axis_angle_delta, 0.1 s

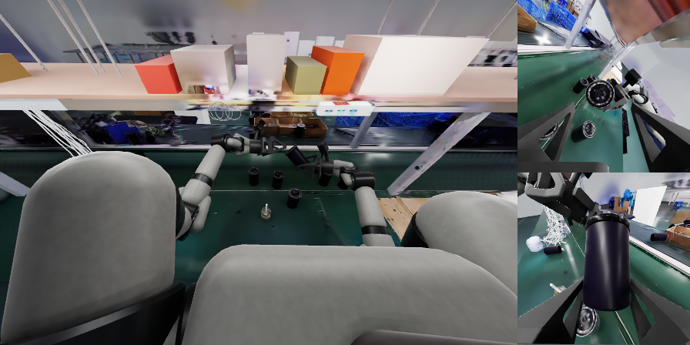R 561 -133 235, 44 86 -27, 88 -48 -8, 60. L 584 -30 304, 16 -98 -15, -71 -22 67, 89. Base. Camera 63 58 673, 71 0 -71, 1 -100 1

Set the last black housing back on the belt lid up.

right position: 0.0 0.4 0.4; rotation: 0.40 -0.49 0.77 1.9; gripper: 1.8
left position: 0.2 -0.5 0.1; rotation: 0.93 -0.05 -0.36 1.1; gripper: 9.0
